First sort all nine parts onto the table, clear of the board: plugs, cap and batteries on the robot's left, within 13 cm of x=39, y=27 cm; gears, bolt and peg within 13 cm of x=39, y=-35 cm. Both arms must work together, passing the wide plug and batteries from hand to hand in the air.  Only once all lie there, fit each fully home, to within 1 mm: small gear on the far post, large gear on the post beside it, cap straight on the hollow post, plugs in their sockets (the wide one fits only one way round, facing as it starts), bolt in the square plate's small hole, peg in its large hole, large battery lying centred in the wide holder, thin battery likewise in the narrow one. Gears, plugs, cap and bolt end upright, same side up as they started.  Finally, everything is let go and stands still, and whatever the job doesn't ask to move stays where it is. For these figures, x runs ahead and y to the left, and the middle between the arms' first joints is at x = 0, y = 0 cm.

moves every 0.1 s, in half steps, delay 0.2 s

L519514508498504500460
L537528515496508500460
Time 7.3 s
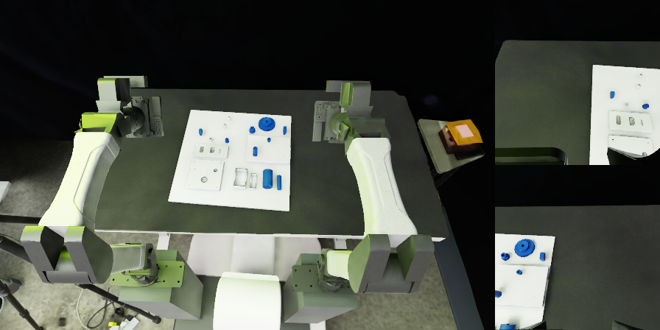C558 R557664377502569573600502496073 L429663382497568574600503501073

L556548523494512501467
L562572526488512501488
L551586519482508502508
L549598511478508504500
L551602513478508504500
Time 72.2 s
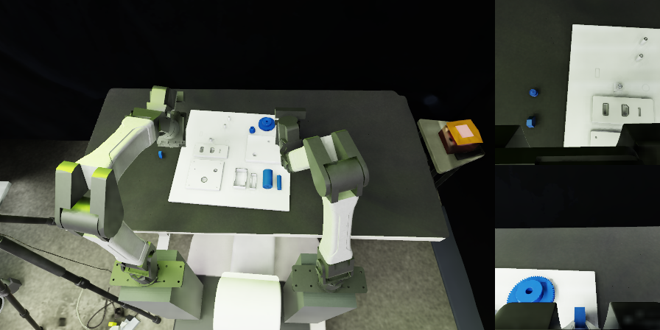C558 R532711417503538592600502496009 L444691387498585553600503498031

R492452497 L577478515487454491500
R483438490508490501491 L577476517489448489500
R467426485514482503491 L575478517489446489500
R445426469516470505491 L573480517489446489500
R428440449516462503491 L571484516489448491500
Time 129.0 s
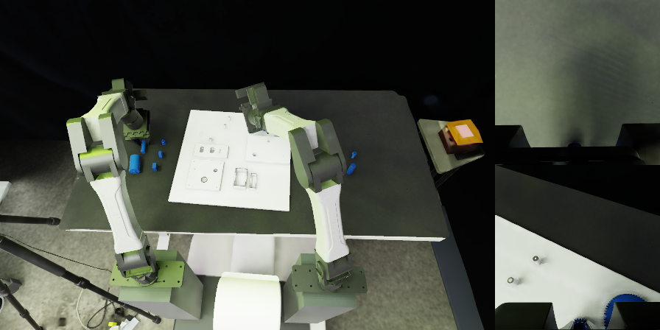C558 R502711422473571565593502537012 L406716407496595530600502507030

R508498505502502502488 L502494502
R504498502 L502494502
L502494502
R496482496 L502482502508500501500
R489464491 L500470502512500501500
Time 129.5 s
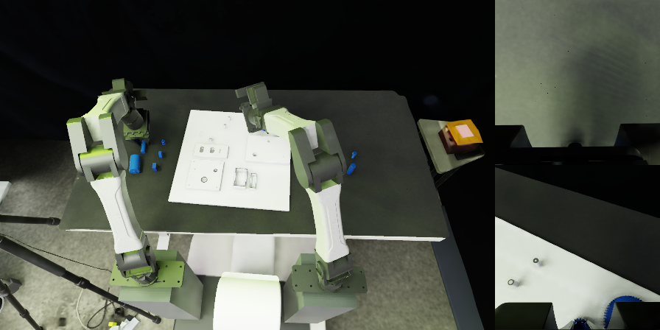C558 R502711422472570566593502537012 L406716407495595530600502507029

R505438488500506500490 L500460500514500503500
R525408492502514502490 L500452502516500503500
R526400498508516505490 L500448502516500503500
R538396499513516507490 L500440504518500504500
R557402493515518507490 L499434506520500504500
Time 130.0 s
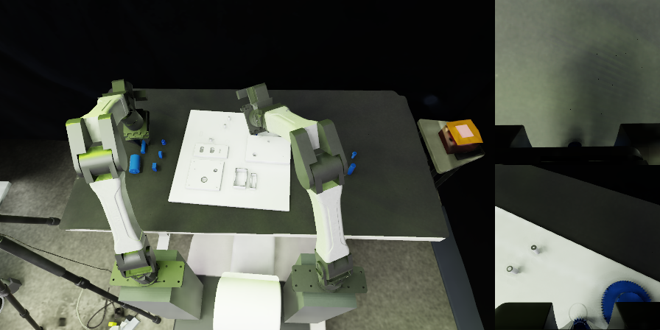C558 R505709418476576561594502535012 L406716407495594533600503507029

R576418477512520505490 L500434504520500504500
R585444468508522503490 L498430498520500502500
R582462463508522503490 L499428492518502502500
R578468463508520505490 L499426490516504501500
R580466463508520505490 L502420478518506502500
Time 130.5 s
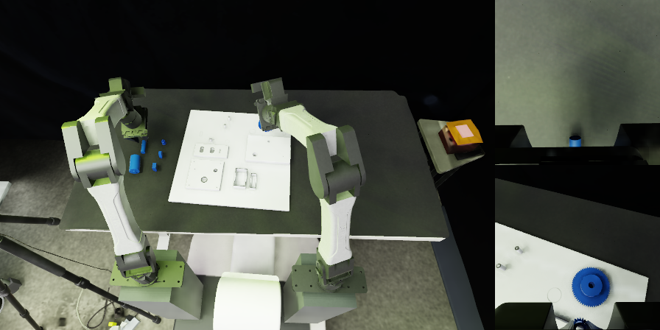C558 R518701413482573566597501525012 L406710407494592539600504508029

R581462465508520505490 L507416463518508500500
R579460467510520503490 L512414455520510498500
R578462465510518503490 L514414455522512498500
R578464463510518503490 L514420453520512498500
R578468463508518503490 L516428453520512498500
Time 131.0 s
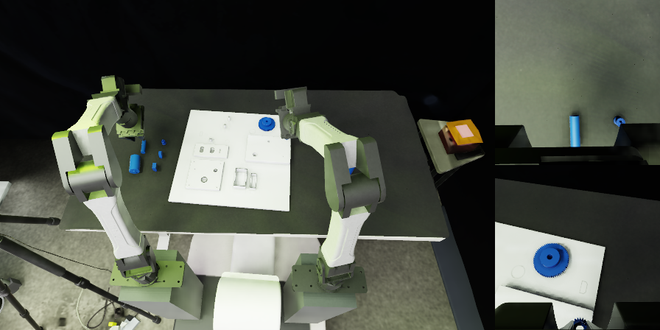C558 R535700405490572568599501513012 L407699400494589545600504504029

R578468465508516503490 L514438459516510497500
R576470465508514503490 L513446465514510497500
R574470463510514503490 L511452469514508497500
R572472462510512501490 L509464473510506497500
R572474462508510501490 L508472483508504497500
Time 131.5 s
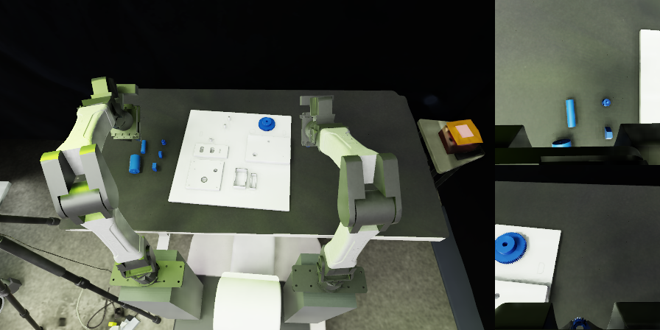C558 R553700397501572569600501498012 L409691393497585552600504499029

R570476464508510501490 L505476488506504499500
R563498466508510501490 L505480488506502499500
R551514471508508503490 L505480488506502499500
R541524474504506502490 L505478488506502499500
R524526482504504502490 L503478494506502499500
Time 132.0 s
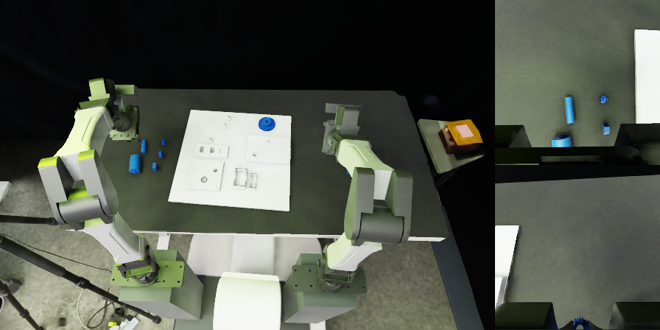C558 R568702390509570570599501486012 L409690392498585553600504498029

R509522493506504501490 L502486496
R501526494 L502496496
R501528492500504502490 L502502496
R497528492
R495522493
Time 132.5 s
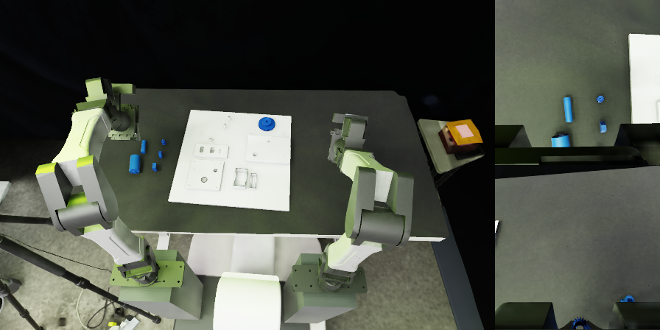C558 R572707388511568572599501483012 L410687391499583556600503497029

R492518497
R496516498498502504490
R498516496
R499514494
R496510496498502504490
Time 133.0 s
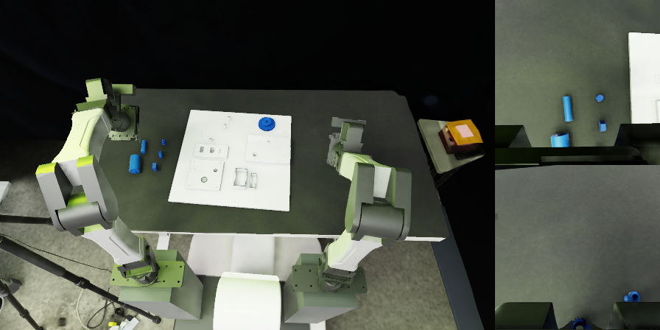C558 R572711387511569571599502483012 L410687391499583555600503497029

R496510496
R496508496
R496504498
R494502497
R494502497
